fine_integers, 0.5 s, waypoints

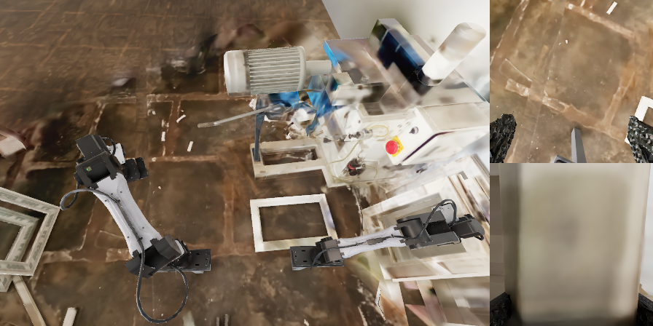R 112 -915 451, 35 -87 -35, 2 -36 93, 70. L 233 418 703, 40 18 -90, 41 -91 0, 94. Camera -119 48 1375, 51 -3 -86, -3 -100 2
11249,-91471,45065,19217,2541,3397,6981,23258,41786,70261,-29055,-6184,-6742,9400

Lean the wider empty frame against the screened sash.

11120,-91976,43212,18968,2473,3138,2789,23257,41786,70261,-29066,-6162,-6749,9400
